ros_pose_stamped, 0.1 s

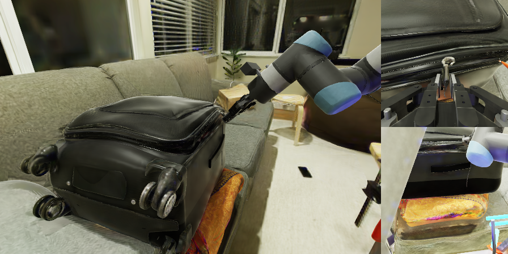R 756 -246 344, 68 3 -73, -11 -98 -14, 14. Camera 590 325 570, 43 -80 -40, -89 -46 -3
pose: {position: {x: 0.7558, y: -0.2461, z: 0.3444}, orientation: {x: -0.927, y: 0.077, z: -0.364, w: 0.046}}
gripper: {position: 0.0142}

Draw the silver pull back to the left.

pose: {position: {x: 0.7513, y: -0.2091, z: 0.3524}, orientation: {x: -0.929, y: 0.062, z: -0.362, w: 0.046}}
gripper: {position: 0.0000}
